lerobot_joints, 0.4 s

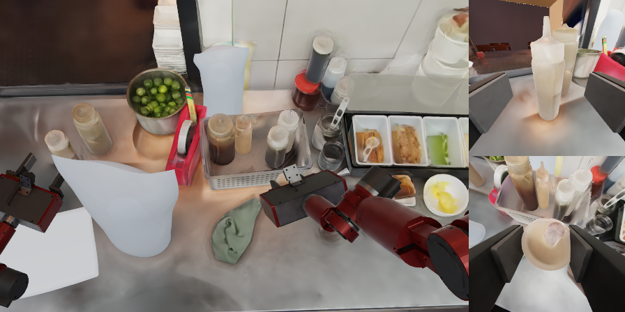R joints 34 109 97 89 -26 -6 29, 448 -136 221, 59 20 -78, 33 -94 1, 42. L joints -79 -64 109 -101 -28 -1 8, 553 417 122, 92 -38 -12, -38 -92 0, 78. Camera 65 -11 1197, 42 -2 -91, -4 -100 0
{"right_j1.pos": 34.2, "right_j2.pos": 109.4, "right_j3.pos": 97.5, "right_j4.pos": 89.0, "right_j5.pos": -25.9, "right_j6.pos": -6.1, "right_j7.pos": 29.0, "right_grip.pos": 53, "left_j1.pos": -79.4, "left_j2.pos": -64.2, "left_j3.pos": 109.1, "left_j4.pos": -101.1, "left_j5.pos": -28.5, "left_j6.pos": -0.9, "left_j7.pos": 8.2, "left_grip.pos": 100}

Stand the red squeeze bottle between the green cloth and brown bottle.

{"right_j1.pos": 31.1, "right_j2.pos": 109.1, "right_j3.pos": 91.7, "right_j4.pos": 102.5, "right_j5.pos": -23.6, "right_j6.pos": -23.1, "right_j7.pos": 23.5, "right_grip.pos": 0, "left_j1.pos": -79.4, "left_j2.pos": -64.2, "left_j3.pos": 109.1, "left_j4.pos": -101.1, "left_j5.pos": -28.5, "left_j6.pos": -0.9, "left_j7.pos": 8.2, "left_grip.pos": 100}
